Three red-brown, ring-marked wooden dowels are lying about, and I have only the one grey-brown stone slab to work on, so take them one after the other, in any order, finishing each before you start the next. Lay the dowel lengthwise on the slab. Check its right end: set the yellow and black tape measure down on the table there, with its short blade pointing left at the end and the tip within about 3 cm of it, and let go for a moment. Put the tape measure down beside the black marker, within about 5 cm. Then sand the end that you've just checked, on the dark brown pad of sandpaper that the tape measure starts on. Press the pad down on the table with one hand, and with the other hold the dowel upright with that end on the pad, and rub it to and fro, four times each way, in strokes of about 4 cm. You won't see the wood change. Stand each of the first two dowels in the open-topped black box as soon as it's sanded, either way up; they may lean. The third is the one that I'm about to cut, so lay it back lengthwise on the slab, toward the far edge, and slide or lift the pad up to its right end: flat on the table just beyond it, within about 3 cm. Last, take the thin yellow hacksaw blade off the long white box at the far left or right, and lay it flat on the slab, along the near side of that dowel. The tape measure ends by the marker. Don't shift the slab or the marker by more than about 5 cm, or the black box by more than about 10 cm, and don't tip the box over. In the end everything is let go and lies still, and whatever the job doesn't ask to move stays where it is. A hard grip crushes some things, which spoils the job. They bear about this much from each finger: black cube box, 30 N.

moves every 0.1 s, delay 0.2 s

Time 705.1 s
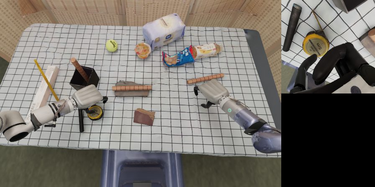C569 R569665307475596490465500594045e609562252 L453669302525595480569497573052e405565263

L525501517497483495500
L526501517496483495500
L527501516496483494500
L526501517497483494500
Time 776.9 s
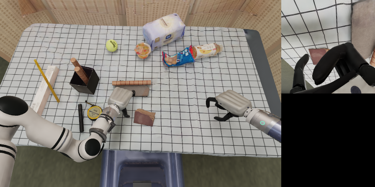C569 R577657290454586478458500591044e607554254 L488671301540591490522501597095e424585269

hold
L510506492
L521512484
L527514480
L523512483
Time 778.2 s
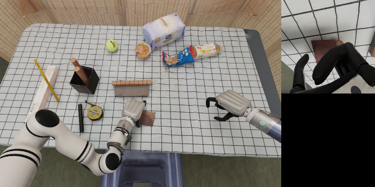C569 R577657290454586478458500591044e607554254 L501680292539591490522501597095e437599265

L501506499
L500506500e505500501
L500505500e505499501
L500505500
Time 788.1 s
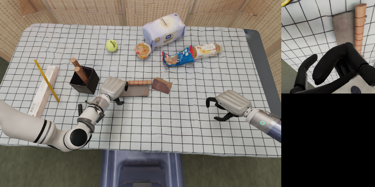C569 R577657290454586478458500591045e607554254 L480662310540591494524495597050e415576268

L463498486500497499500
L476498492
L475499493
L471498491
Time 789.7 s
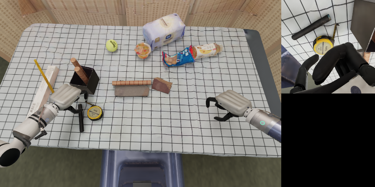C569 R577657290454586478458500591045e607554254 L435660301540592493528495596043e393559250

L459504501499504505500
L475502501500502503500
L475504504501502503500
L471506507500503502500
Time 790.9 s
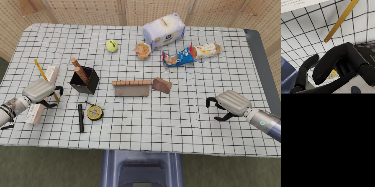C569 R577657290454586478458500591045e607554254 L402666309530595490535499594043e394565250

L492505504
L493504503499500501500
L494504503
L495503503
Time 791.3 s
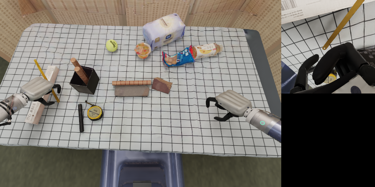C569 R577657290454586478458500591045e607554254 L399667311529595490535499594043e394568250

L496503502500500501500
L496503502
L495503503
L497503501
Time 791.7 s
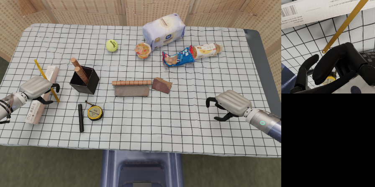C569 R577657290454586478458500591045e607554254 L397667313528595490535500594043e395570251

L500502499
L501502498
L501501498
hold
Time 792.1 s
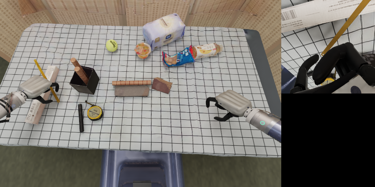C569 R577657290454586478458500591045e607554254 L396668313528596490535500594043e395571251

hold
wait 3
L498509502
L496518503
L501521502
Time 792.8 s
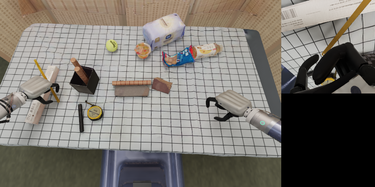C569 R577657290454586478458500591045e607554254 L396669313528595490535500594043e396573250

L506518502
L510510507
L513504510
L514500514
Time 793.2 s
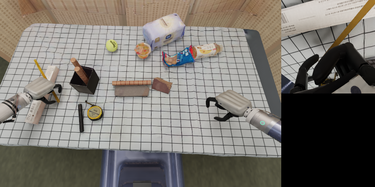C569 R577657290454586478458500591045e607554254 L396675315528596490535500594043e398581250

L514499515
L512499516
L512499516
L510500516
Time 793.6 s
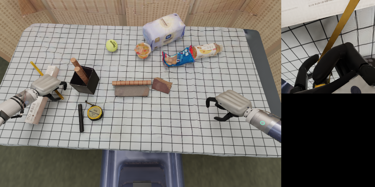C569 R577657290454586478458500591045e607554254 L401676320528596489535500594043e400580253

L508500514
L506500511
L504501506
L503501505
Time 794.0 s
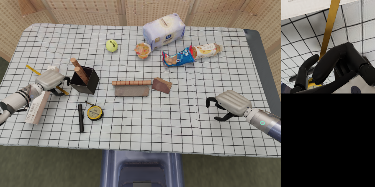C569 R577657290454586478458500591045e607554254 L405675326528595490535500594043e403581256

L503501506
L504501507
L504501506
L503501506
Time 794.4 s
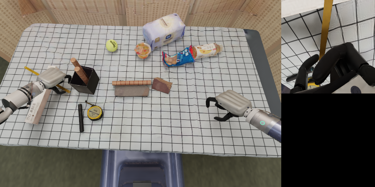C569 R577657290454586478458500591045e607554254 L406675328528595490535500594043e404582256

L502501505
L502501502
hold
hold
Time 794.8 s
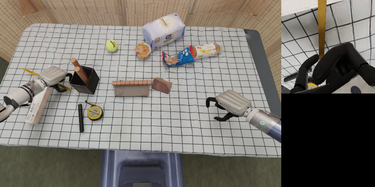C569 R577657290454586478458500591045e607554254 L407676330528595490535500594043e405584257

hold
hold
L500500501500500501495
L500501502500500501495
L501501502500500500495
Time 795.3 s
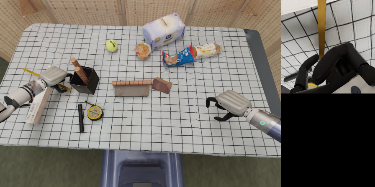C569 R577657290454586478458500591045e607554254 L407676330527596489536500593040e406584257

L501502501500500500495
L501502499500500500495
L501502498500500500495
L501501499500500500495
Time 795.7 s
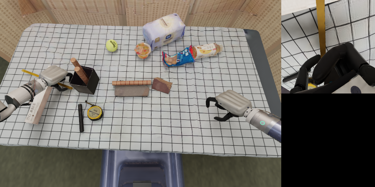C569 R577657290454586478458500591045e607554254 L407676331527596490535500594032e406584257

L500500500500500500495
L499500500500500500495
L500500500500500500495
L501501499500500500495
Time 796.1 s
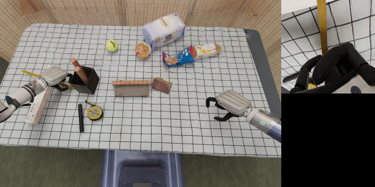C569 R577657290454586478458500591045e607554254 L407676331527596490535500594023e406584257

hold
hold
hold
hold
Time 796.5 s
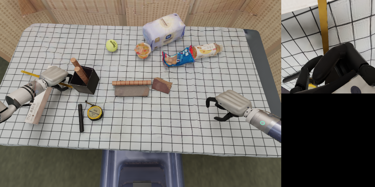C569 R577657290454586478458500591046e607554254 L407676331527596490535500594017e406584257

L499500499
L499501498
L500501498500500500495
L501501499500500500495
L500500500500500500495
L500500500500500500495
L500500500500501500495
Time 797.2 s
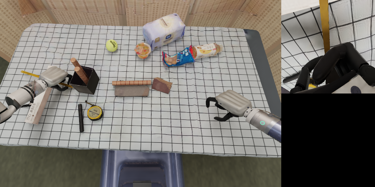C569 R577657290454586478458500591046e607554254 L407676330527596490535500594011e406584257

L501500499499501500495
L501502498499500500495
L500501499500500500507
hold
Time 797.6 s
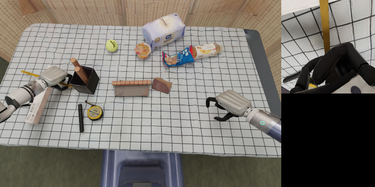C569 R577657290454586478458500591046e607554254 L407676330527596489535500594011e406584257

hold
hold
hold
L500494499
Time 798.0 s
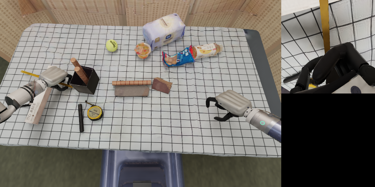C569 R577657290454586478458500591046e607554254 L407676330527596490535500594011e405583257

L499487498
L498482500
L497482500
L498489500
L498496501
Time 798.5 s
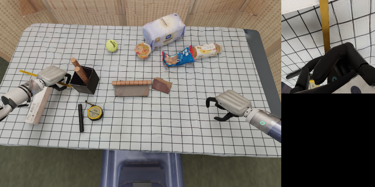C569 R577657290454586478458500591046e607554254 L407672329527596489536500593011e404578258

hold
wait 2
L497499487
L495497473
L495496465
